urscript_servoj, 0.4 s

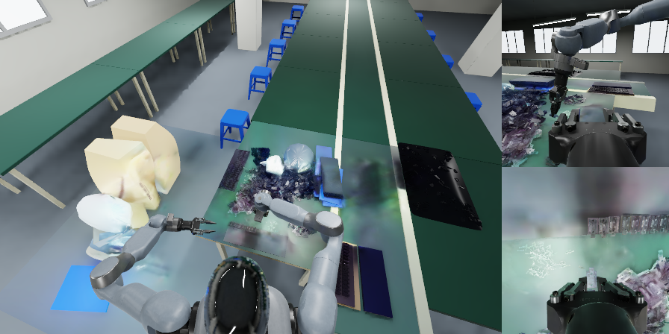R joints 19 66 -72 75 -24 13 -60, 583 -66 42, 24 4 -97, 30 95 11, 17. L joints 7 -27 50 -70 -71 -27 77, 440 190 184, 1 -99 -17, -100 -1 -1, 43. Camera -45 -37 1284, 64 2 -77, 1 -100 -2
servoj([0.3384, 1.1541, -1.2546, 1.3119, -0.4143, 0.2252, -1.0407]) # right
rq_move(212) # right
servoj([0.1215, -0.4684, 0.8769, -1.2174, -1.2397, -0.4665, 1.3465]) # left
rq_move(149) # left

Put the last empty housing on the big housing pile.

servoj([0.3160, 1.2815, -1.2316, 1.0787, -0.5450, 0.3199, -0.9105]) # right
rq_move(230) # right
rq_move(151) # left
